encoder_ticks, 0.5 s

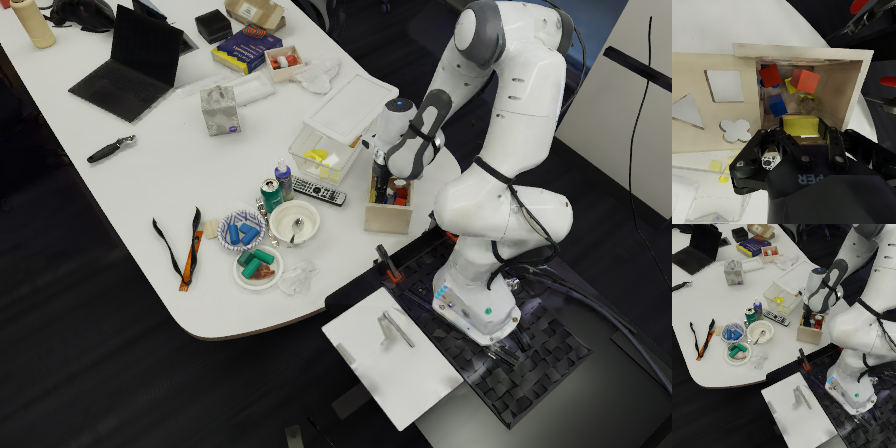R joints -44 34 22 -146 -43 170 -31, 394 -57 109, -3 12 -99, -73 68 10, 60. Camera -230 566 1274, 44 -33 -83, -59 -80 0
1542,2437,2297,392,1554,3987,1701,60

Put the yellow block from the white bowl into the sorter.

1558,2444,2279,401,1533,3991,1728,75
